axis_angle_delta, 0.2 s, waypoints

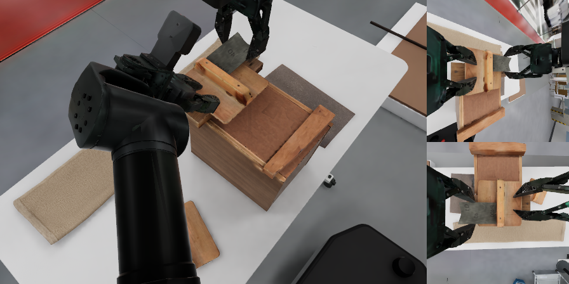R 581 -60 246, 6 12 -99, 100 0 6, 64. L 549 74 244, 4 -71 -70, -100 0 -6, 39. Camera 234 389 780, 36 -38 -85, -73 -68 0

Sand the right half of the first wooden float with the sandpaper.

right position: -0.8 0.1 0.2; rotation: 0.95 0.05 0.32 1.1; gripper: 5.4
left position: 0.0 0.0 0.0; rotation: 0.31 0.92 0.24 0.4; gripper: 3.8
